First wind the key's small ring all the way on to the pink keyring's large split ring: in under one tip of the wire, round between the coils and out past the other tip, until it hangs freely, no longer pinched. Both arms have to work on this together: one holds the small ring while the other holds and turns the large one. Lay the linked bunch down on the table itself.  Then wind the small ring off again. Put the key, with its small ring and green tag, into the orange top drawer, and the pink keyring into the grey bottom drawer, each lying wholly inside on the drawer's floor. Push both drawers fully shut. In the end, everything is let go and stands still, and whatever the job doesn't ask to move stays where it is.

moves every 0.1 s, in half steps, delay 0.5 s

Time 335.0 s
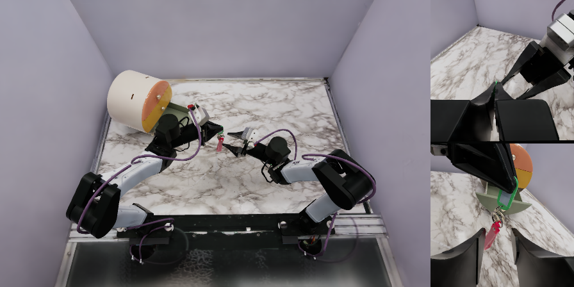C560 R512690369410492544544477587042 L508674371591501542542500409002

R493498501447486525500
R493496501448486527500
R491492503450486528500
R493490501450486528500
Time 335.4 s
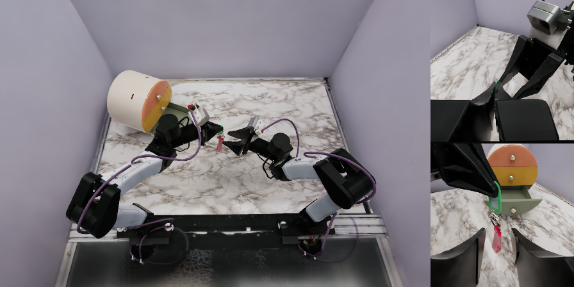C560 R512689369410491543543506590042 L507675370591501542542500409002

R492486500465488522500
R493482498483490517500
R492480497495492510500
R493484498503492506500
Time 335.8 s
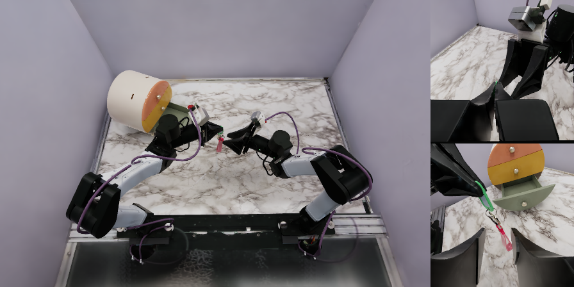C560 R513691370410493543538535585042 L507675370591501542542499409002

R493486498507492504500
R493486501507494504500
R496486501508496503500
R497490500506498503500
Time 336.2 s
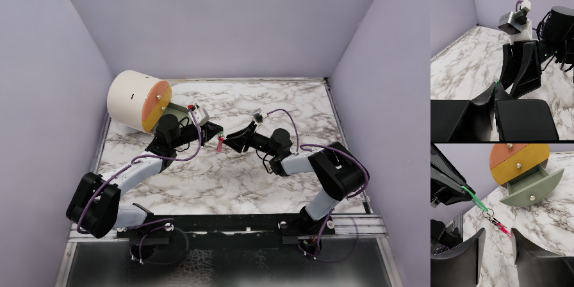C560 R512691370410494543534552579042 L507675370591501542542499409002

R499494499
hold
hold
hold
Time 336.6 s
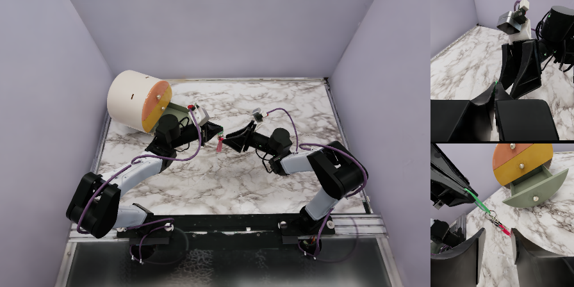C560 R512690370409492541531552580042 L507675370591501542542499409002

hold
hold
R499504496499516499500
R499506490499530499500
